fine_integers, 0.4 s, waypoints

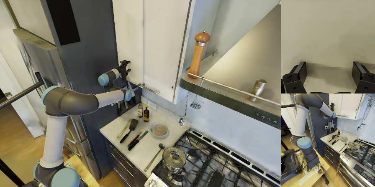R 746 320 662, 99 13 0, 0 0 -100, 60. Camera 26 -485 1154, 59 56 -58, 68 -73 0
74612,31999,66196,-12697,11065,-11112,6011

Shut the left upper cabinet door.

64720,31089,64467,-12693,11049,-11103,6033
